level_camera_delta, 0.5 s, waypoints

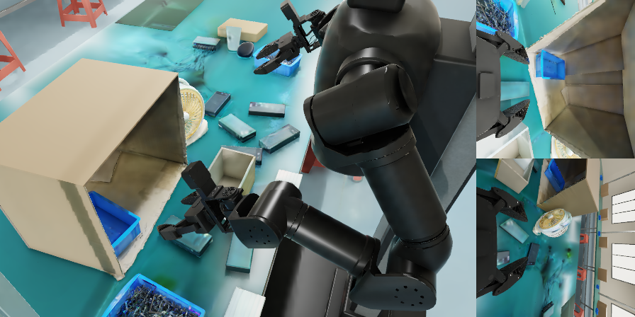R 55 617 1104, -81 58 10, 12 -1 99, 92. L -175 744 573, -73 55 40, 50 3 87, 92. Camera 872, 0 69 73, 100 0 0

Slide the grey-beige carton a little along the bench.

L533486540496486484448
